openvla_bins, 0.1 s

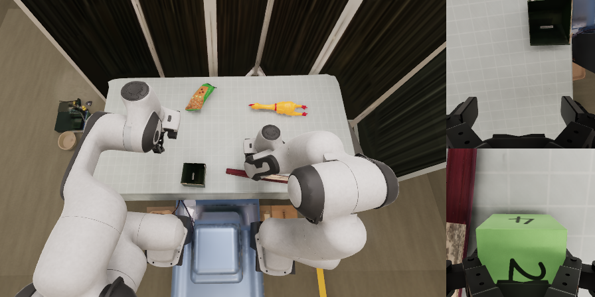R 175 50 1130, 0 33 94, -1 -94 33, 60. L -228 -37 863, -3 33 94, -10 94 -33, 85. Camera 1123, 1 -33 -94

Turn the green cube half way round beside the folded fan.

128 128 128 128 128 128 59 128 128 128 128 128 128 255
